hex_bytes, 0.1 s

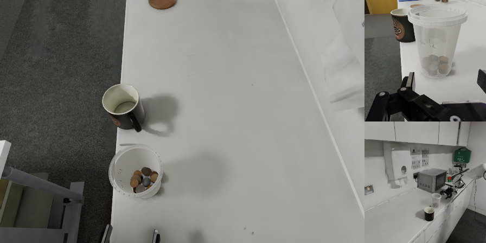R -98 476 9, 10 29 95, 99 0 -11, 88. Camera 546, 0 89 45, 100 0 0

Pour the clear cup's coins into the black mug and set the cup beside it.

8187F98B1800800800000
